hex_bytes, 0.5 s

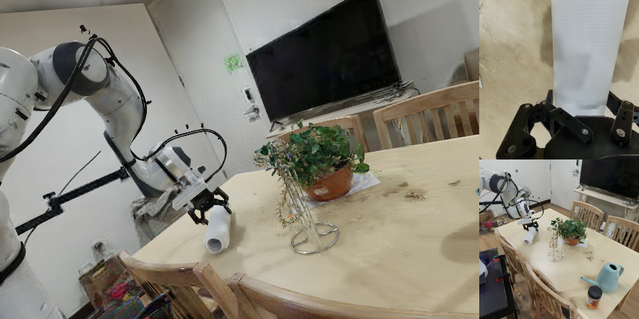R -243 392 952, 27 96 -2, -96 27 -1, 82. Camera 422, -9 22 97, 92 40 0

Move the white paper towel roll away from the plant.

7F88008068138097F3815
